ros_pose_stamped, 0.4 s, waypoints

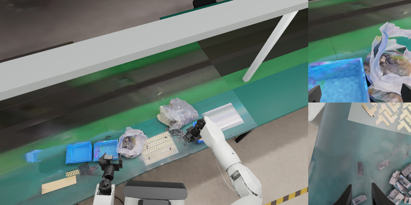R 569 -219 50, -25 32 -91, 77 63 1, 22. L 406 264 173, 92 3 -38, 2 -100 -1, 89. Camera 78 9 1430, 49 2 -87, 6 -100 1
right_pose: {position: {x: 0.5693, y: -0.2188, z: 0.0503}, orientation: {x: -0.418, y: -0.884, z: -0.093, w: 0.188}}
right_gripper: {position: 0.0221}
left_pose: {position: {x: 0.4057, y: 0.2639, z: 0.1735}, orientation: {x: -0.831, y: -0.007, z: -0.556, w: 0.012}}
left_gripper: {position: 0.0893}

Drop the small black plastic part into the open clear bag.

right_pose: {position: {x: 0.5563, y: -0.2054, z: 0.0107}, orientation: {x: -0.413, y: -0.887, z: -0.092, w: 0.187}}
right_gripper: {position: 0.0220}
left_pose: {position: {x: 0.4074, y: 0.2633, z: 0.1750}, orientation: {x: -0.831, y: -0.007, z: -0.557, w: 0.010}}
left_gripper: {position: 0.0894}
